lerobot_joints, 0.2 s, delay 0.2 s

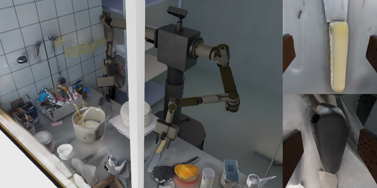R joints -43 7 -114 -107 -36 -20, 342 -483 27, 19 26 -95, -80 61 0, 58. L joints 23 51 -93 -62 68 -75, 539 303 82, 20 -4 -98, 27 -96 10, 77. Camera 1584 1051 1366, -61 -55 -56, -67 74 0
{"right_j1.pos": -43.5, "right_j2.pos": 6.5, "right_j3.pos": -113.7, "right_j4.pos": -107.5, "right_j5.pos": -35.7, "right_j6.pos": -19.5, "right_grip.pos": 69, "left_j1.pos": 23.2, "left_j2.pos": 50.5, "left_j3.pos": -92.7, "left_j4.pos": -62.4, "left_j5.pos": 67.9, "left_j6.pos": -74.7, "left_grip.pos": 91}

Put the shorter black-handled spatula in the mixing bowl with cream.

{"right_j1.pos": -44.3, "right_j2.pos": 6.7, "right_j3.pos": -113.2, "right_j4.pos": -107.5, "right_j5.pos": -34.2, "right_j6.pos": -19.9, "right_grip.pos": 70, "left_j1.pos": 23.2, "left_j2.pos": 50.5, "left_j3.pos": -92.7, "left_j4.pos": -62.4, "left_j5.pos": 67.9, "left_j6.pos": -74.7, "left_grip.pos": 90}
